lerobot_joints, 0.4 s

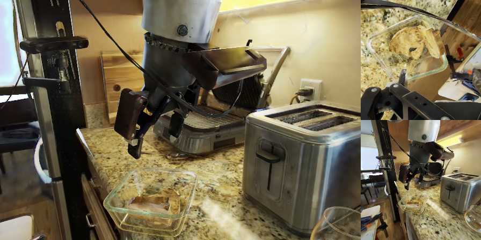R joints 24 -31 -35 -150 -1 117 -120, 354 -19 193, -9 29 -95, -92 -40 -3, 88. Camera 217 -352 345, 46 84 -30, 87 -49 -2
{"j1.pos": 23.6, "j2.pos": -31.4, "j3.pos": -34.9, "j4.pos": -150.0, "j5.pos": -0.8, "j6.pos": 116.8, "j7.pos": -119.8, "grip.pos": 100}

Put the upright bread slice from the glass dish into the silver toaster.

{"j1.pos": 29.6, "j2.pos": -28.4, "j3.pos": -42.1, "j4.pos": -149.5, "j5.pos": -1.5, "j6.pos": 119.8, "j7.pos": -139.8, "grip.pos": 100}
